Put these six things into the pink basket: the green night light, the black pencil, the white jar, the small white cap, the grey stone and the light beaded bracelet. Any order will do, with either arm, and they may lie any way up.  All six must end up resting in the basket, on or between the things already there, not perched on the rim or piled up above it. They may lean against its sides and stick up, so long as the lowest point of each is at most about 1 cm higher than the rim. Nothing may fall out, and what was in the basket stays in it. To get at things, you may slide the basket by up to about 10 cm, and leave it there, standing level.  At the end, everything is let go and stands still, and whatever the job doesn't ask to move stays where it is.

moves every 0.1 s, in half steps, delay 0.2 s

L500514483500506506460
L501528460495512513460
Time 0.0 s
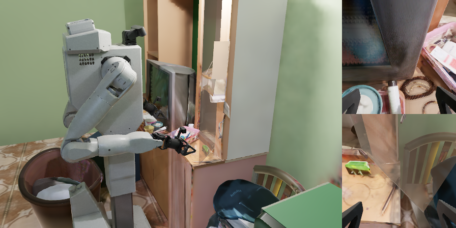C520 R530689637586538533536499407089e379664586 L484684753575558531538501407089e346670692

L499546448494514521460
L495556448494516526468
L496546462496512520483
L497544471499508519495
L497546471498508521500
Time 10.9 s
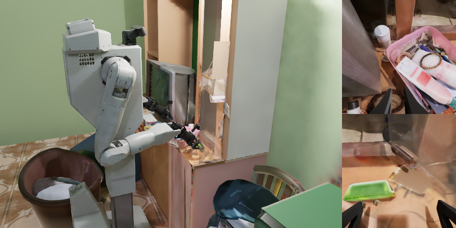C520 R547707678574563522529499404089e413683610 L501685740573563526532502405015e363659771

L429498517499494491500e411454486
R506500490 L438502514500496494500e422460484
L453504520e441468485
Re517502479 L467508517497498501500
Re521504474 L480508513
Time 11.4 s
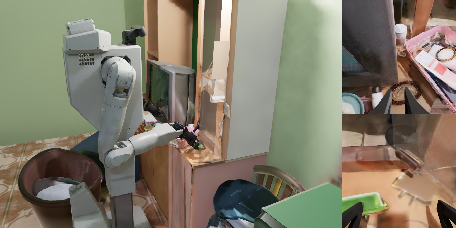C520 R549708680574563522529500404089e418684608 L489683746576557531536502407015e347652768

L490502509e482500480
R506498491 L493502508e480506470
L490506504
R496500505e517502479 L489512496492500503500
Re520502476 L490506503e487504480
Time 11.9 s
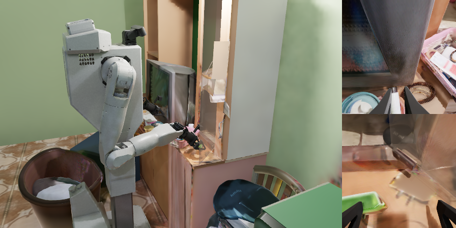C520 R549708679574563522529499404089e420684605 L486682753576556533537503407015e341649765

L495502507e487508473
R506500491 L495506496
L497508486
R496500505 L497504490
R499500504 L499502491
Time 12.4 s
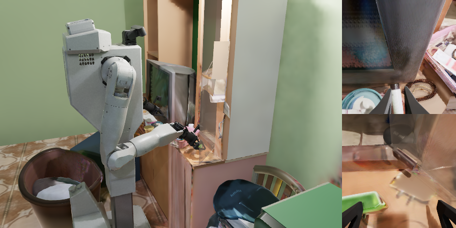C520 R549708679574563522529499404089e422685603 L485683755575557532538502407015e338650760

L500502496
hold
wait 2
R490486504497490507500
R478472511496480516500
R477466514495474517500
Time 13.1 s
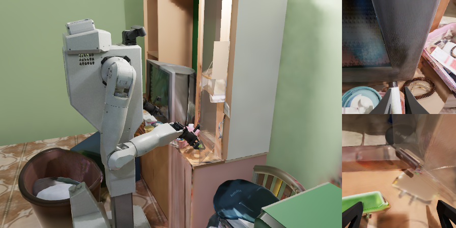C520 R548708680573564523530500404089e423685602 L485684754575558531537501407015e338650760

R477470514493472517500e603496405
R475484518491470516500e661482357
R474496517486464518500e704464336
R485498505485470516500e681460359
R494506504486474514500e660462390
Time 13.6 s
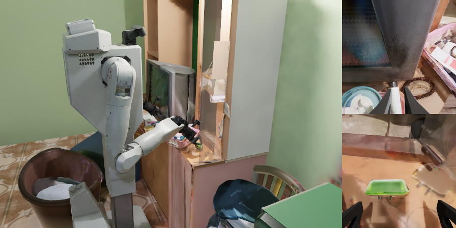C520 R542703685559573534546503411089e434684593 L485684754575558531537501407015e338650760

R501512503487480510500e637464417
R511516500489486506500e607468442
R520516497492492503500e577476464
R522508498
R515506506498498499500
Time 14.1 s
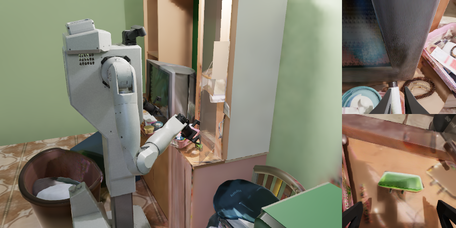C520 R540705688548580537558502419089e458680577 L485684754575558531537501407015e338650760

R499512513499494502500e536488491
R500510511e541484484
R512500498
R521494491
R505500498
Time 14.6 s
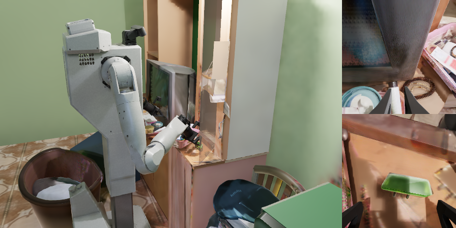C520 R541707690546581537561503421089e466677575 L485684754575558531537501407015e338650760

hold
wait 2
R507518509
R519534518500504500500
R520538521
R524522520e537492510
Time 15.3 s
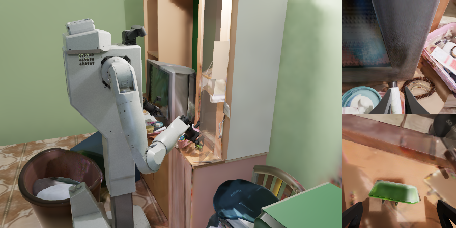C520 R544709689548580536559501420089e469676574 L485684754575558531537501407015e338650760

R519514516e541486499
R519512507
R520504499501502498495
R506502500500500500495
R500500500500498500490
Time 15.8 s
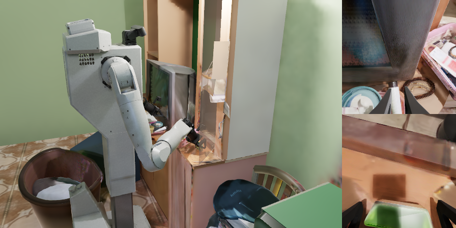C520 R548714694548580536558501419088e474675577 L485684754575558531537501407015e338650760

R500498500500500500490
R500500500500500500490
R500500500500500500490
R501498498500500500490
R500498500500500500490
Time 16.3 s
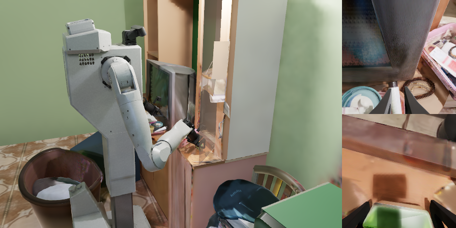C520 R548715694548580536558501419071e474675577 L485684754575558531537501407015e338650760

R500500500500500500495
R500500500500500500495
R500470500500500500495
R500440500500500500505
R503450503e517492496
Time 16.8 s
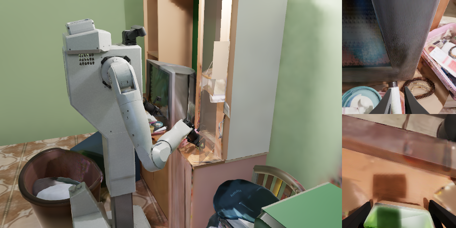C520 R548715694548580536559501419070e474675577 L485684754575558531537501407015e338650760

R500480504e515492495
hold
R504500495
hold
hold
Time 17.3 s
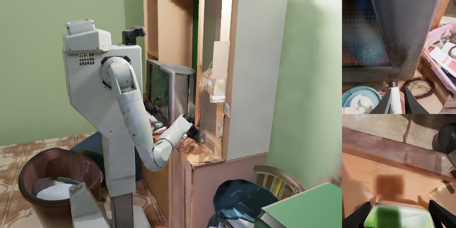C520 R548707694548580536559502419070e476674577 L485684754575558531537501407015e338650760

hold
R487476499501494498500
R474450500501486498500
R447438509503480497500
R431442517504478495500e525476465
R422460523503480497500e526478472
R426474522501484498500
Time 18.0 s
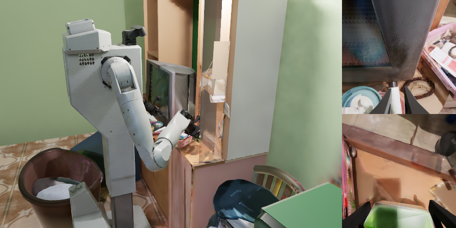C520 R541699695546579541566501425070e477673574 L485684754575558531537501407015e338650760

R459472516502492494500
R445486523501490498500e513494501
R431496528502490501500e512496503
R440496526502490501500
R457502522501494496500
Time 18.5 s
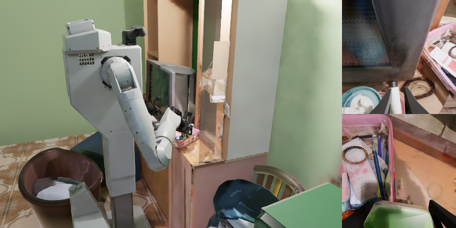C520 R523695700541578547575501434070e479671570 L485684754575558531537501407015e338650760

R455514521
R450520523502494501500e500504506
R458516520e505500504
R479518509501496498500
R502514505
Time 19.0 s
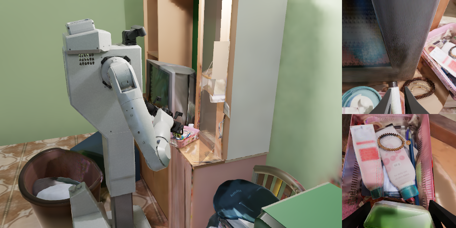C520 R510697706538578550579501438070e478672572 L485684754575558531537501407015e338650760

R499518502501498496500
R494516504
R493516501
R496512505503500499500
R494512504
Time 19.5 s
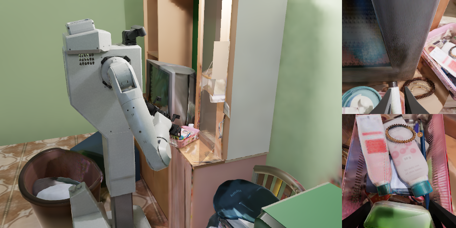C520 R508702707539576551579500439070e479671571 L485684754575558531537501407015e338650760

R490514503
R495508502
R499504502
hold
hold
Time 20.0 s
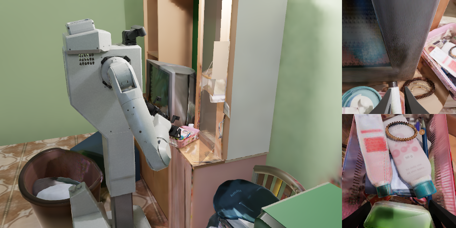C520 R508704707540575552579500439070e479671571 L485684754575558531537501407015e338650760

R497498503
hold
R497500501502498501516
R500500500502498501516
R501500498500500500511
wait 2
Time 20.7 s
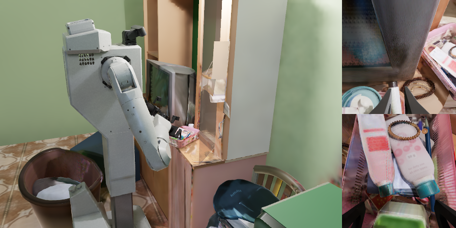C520 R507704707539575553580501440084e478671571 L485684754575558531537501407015e338650760

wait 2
R499482491500508500500
R499462480501516498500
R503458460505526498500
R500468446506532500500
R495490459502520501500e380534497
